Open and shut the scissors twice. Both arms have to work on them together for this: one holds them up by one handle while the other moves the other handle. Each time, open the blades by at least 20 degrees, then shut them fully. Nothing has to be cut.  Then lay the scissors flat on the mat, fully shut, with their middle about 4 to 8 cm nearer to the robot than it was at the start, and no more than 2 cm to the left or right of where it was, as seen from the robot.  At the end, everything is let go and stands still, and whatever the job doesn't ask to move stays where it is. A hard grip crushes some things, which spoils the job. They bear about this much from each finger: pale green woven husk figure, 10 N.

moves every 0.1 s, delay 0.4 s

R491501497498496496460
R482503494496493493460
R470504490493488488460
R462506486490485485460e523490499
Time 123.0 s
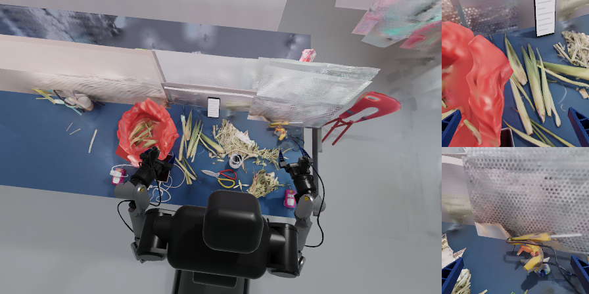C572 R590778340483528594599503517102e578767213 L431778333530555578594499465102e424771223

R456506485489483482468e526490505
R453508484489481481484
R451507485489480481500
R451507485489480481500
R450507486490480481500
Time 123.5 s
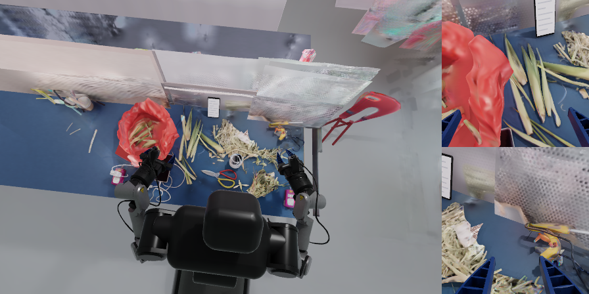C572 R578781336474544586593488534036e584765214 L431778333530555578594499465102e424771223

R451509486490480481500e525485556
R451511486489480481500e521481566
R454513486489479479500
R454514488489479480500
R459517489489479479500e500435596
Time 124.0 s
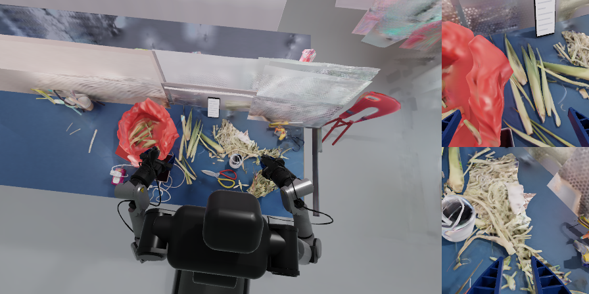C572 R554787328469572562569472567026e594760231 L431778333530555578594499465102e424771223

R463521491490480478500
R464522494491480479500
R463527494490480480500
R466530496490480479500e428475547
R472535499490481479500e425486532
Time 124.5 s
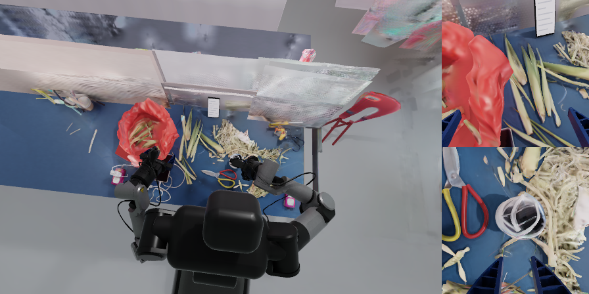C572 R530796321479592533532474591026e600741270 L431778333530555578594499465102e424771223

R477539504490481480500
R486541505492487486500
R493539506495493490500
R500531505498498495500e474500499
R501523504e486495501
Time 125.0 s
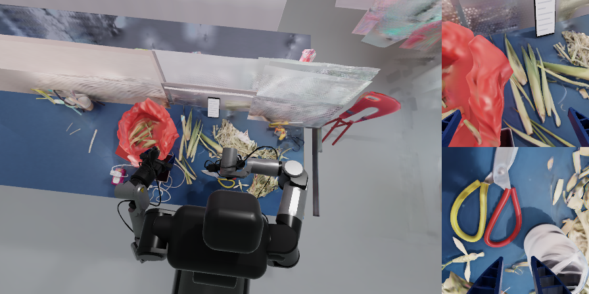C572 R513812318506599509489491599026e570728296 L431778333530555578594499465102e424771223

R504510506
R501503501
hold
hold
hold
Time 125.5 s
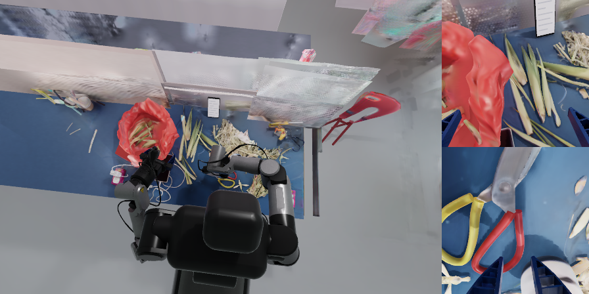C572 R511827321517599504480500598026e553731297 L431778333530555578594499465102e424771223

R500503501
R500505502
R500505501
R500506501e493491503
R500507501e492490503
R503503505
R501504502
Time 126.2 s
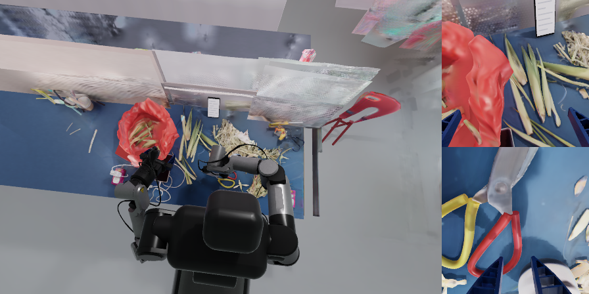C572 R511828321517599504480499598026e552731297 L431778333530555578594499465102e424771223

R500506501
R500506501
R501506500e494497500
R500506500e494497500
R502504503
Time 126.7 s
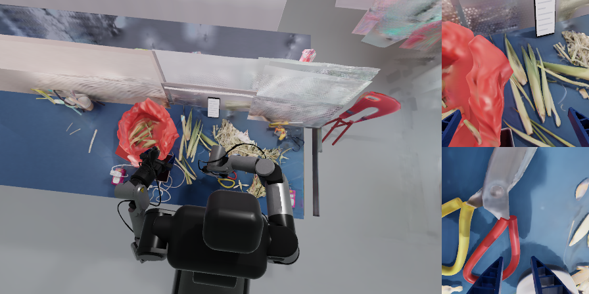C572 R511831322517599504480499598026e549729297 L431778333530555578594499465102e424771223

R501505501
R500507500
R500506499
R501505500
R501505500
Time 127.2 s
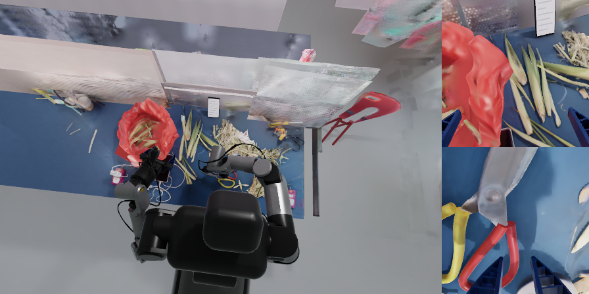C572 R511834322517599504480499598026e547729297 L431778333530555578594499465102e424771223

R501505499
R500505499
R500505500
R500505500
R500500500
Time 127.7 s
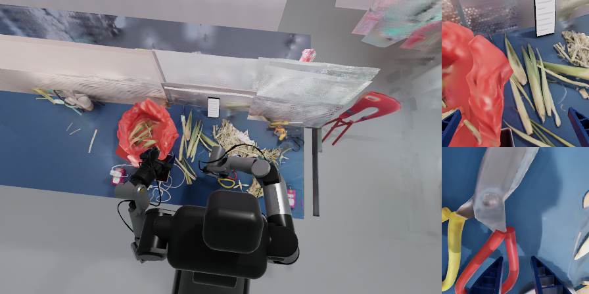C572 R511836322517599504480499598026e547730296 L431778333530555578594499465102e424771223

hold
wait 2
R500500500500500500474
R500500500500500500474
R500500500500500500487
R500500500500500500491
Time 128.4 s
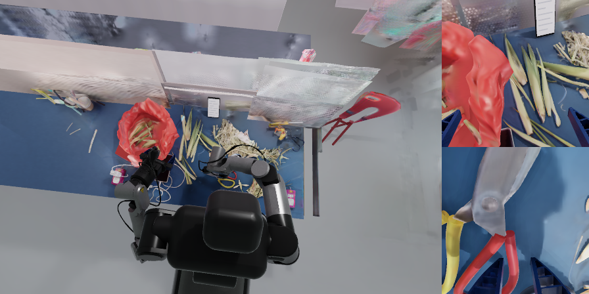C572 R511837322517598504480500598025e546731296 L431778333530555578594499465102e424771223

R500500500500500500491
R500500500500500500491
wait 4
R501489498 L500500500500500500460
R501479497 L500500500500500500460
R499476497498509503491 L508503494496501497460e483490491
R499480495495517506491 L515505487492501493466e476486489
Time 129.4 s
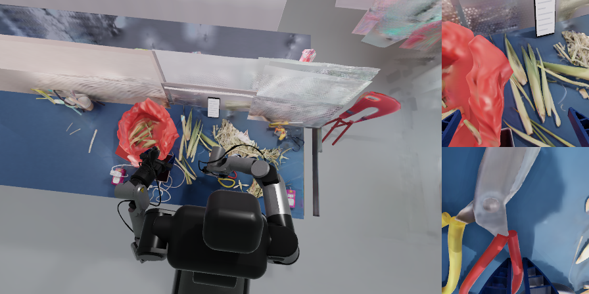C572 R511837322517598504480500598010e546731296 L431778333530555578594499465102e423771223

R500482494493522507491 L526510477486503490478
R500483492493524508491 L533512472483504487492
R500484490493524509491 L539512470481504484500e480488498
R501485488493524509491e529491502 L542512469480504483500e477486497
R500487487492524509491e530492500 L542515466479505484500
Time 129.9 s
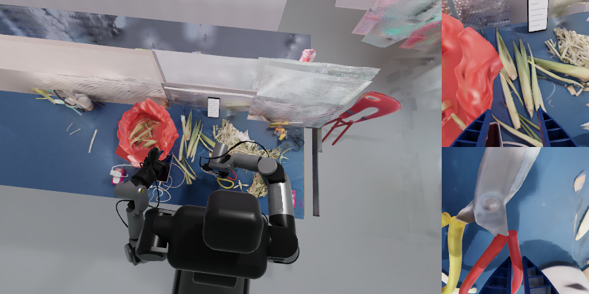C572 R511829320512599497496504600010e553726298 L435780329534560573593489465041e418768221

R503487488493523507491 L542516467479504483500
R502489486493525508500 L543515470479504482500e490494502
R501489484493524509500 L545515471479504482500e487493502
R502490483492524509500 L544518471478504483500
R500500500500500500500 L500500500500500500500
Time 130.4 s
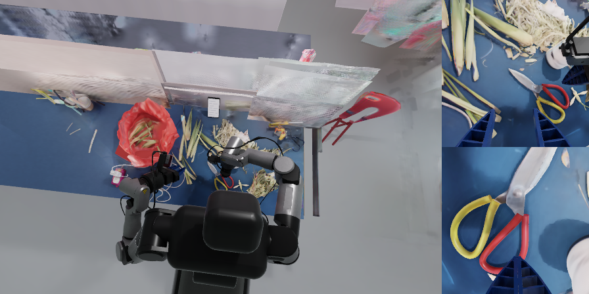C572 R511821313492598483538519591000e567723298 L455786312557568545582451471036e411764222

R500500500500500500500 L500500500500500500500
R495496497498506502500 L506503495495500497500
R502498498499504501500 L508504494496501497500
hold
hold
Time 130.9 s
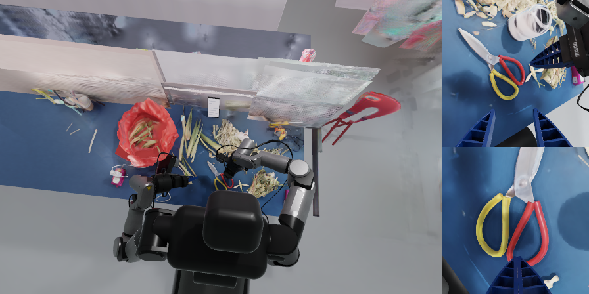C572 R511818309477595480558530575000e579724295 L469791303572564527569430483036e408763223

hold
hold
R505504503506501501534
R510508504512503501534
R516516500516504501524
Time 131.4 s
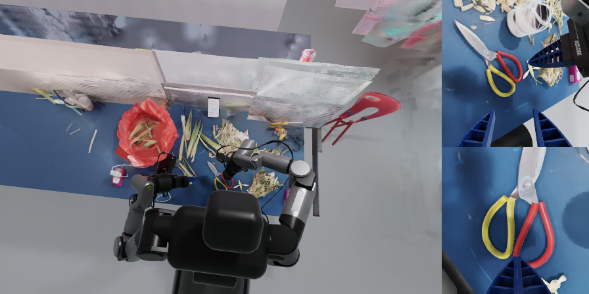C572 R511818308475595480561531573000e581723294 L471792301573564524568428485036e408763223

R517521499520504502506
R514522495518503502500
R509521491514502502500
R504516492510502501500
R503513492506502500500e508523484
R501507495e505516489
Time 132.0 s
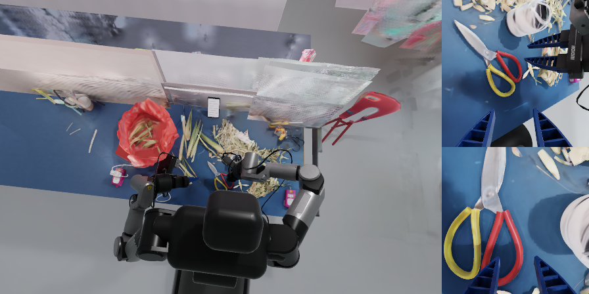C572 R516824313473596511566510574033e590724290 L471792301573564524568428485036e409763223

R499503495
hold
hold
hold
R498502500
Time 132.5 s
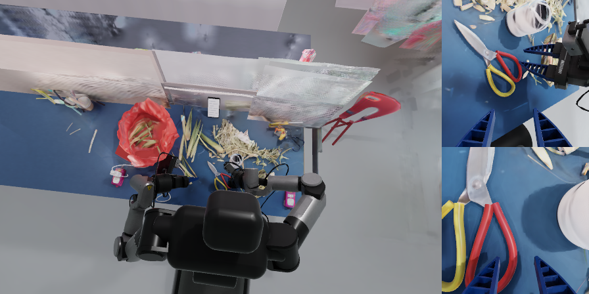C572 R519830311473593526569500573033e595732283 L471792301573564524568428485036e409763223

R497504502
R497505503
R497506502
R497507501e499510495
R499506501e500510494
R500506501
